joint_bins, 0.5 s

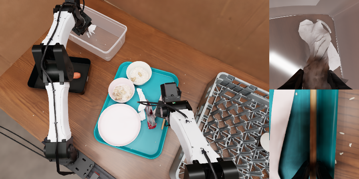R joints 38 126 86 -38 6 21, 375 19 19, 25 7 -96, 28 -96 0, 7. L joints 35 155 143 -48 0 -49, 527 599 58, 41 27 -87, 91 -17 37, 25. Camera 133 27 773, 31 21 -93, 55 -84 -1

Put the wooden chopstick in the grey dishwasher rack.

129 119 168 75 129 129 8 128 97 124 115 128 128 76
